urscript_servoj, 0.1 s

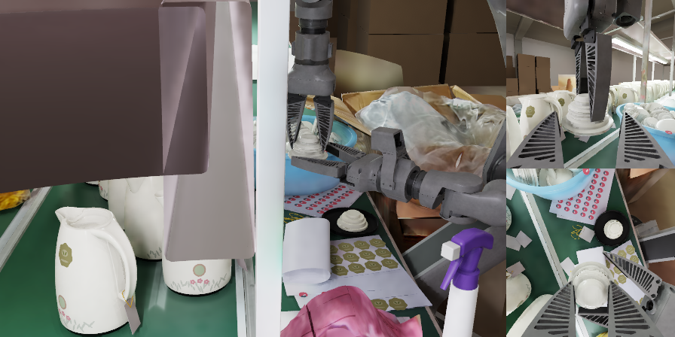R joints 60 -14 -130 -107 -58 57 -3, 392 -43 252, 0 0 -100, -94 34 0, 57. L joints 111 21 16 -121 -5 -14 -18, 384 -40 229, 74 -68 1, -68 -74 0, 107. Camera 577 1222 714, -5 -92 -38, -100 5 0
servoj([1.0503, -0.2404, -2.2668, -1.8640, -1.0056, 1.0015, -0.0458]) # right
rq_move(134) # right
servoj([1.9311, 0.3621, 0.2715, -2.1066, -0.0892, -0.2492, -0.3180]) # left
rq_move(27) # left

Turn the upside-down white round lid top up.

servoj([1.0587, -0.2347, -2.2777, -1.8673, -1.0024, 0.9908, -0.0526]) # right
rq_move(191) # right
servoj([1.9148, 0.3576, 0.2773, -2.1030, -0.0815, -0.2328, -0.3137]) # left
rq_move(113) # left
